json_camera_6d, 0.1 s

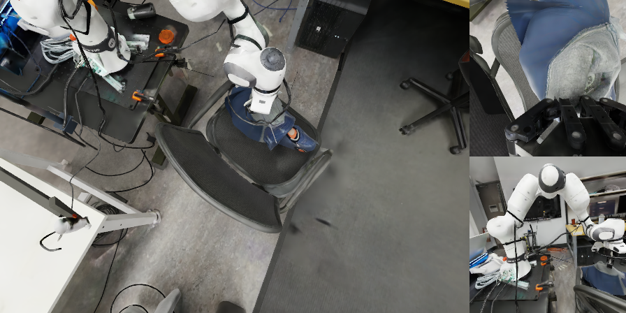R 100 -187 990, -1 21 98, 85 -51 11, 15. Camera 930, -1 -20 -98
{"arm": {"position": [0.100, -0.187, 0.990], "rotation": [-0.523, -0.835, 0.173, 0.853, -0.510, 0.113], "gripper": 0.015}}

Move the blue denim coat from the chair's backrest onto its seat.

{"arm": {"position": [0.068, -0.163, 1.022], "rotation": [-0.539, -0.830, 0.145, 0.842, -0.526, 0.120], "gripper": 0.000}}
